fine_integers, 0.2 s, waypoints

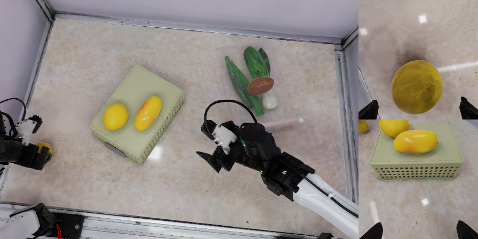R 270 -53 165, 35 72 -60, 90 -44 -1, 83. L 201 473 68, 16 -3 -99, -18 -98 0, 94. Camera 71 20 920, 32 2 -95, 10 -100 1
26968,-5349,16451,-20865,-12911,-10341,8331,20142,47284,6788,30996,-2760,2612,9398

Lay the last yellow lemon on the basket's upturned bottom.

26964,-5341,16470,-20849,-12919,-10358,8208,20651,47376,5204,30974,-2742,2557,9452
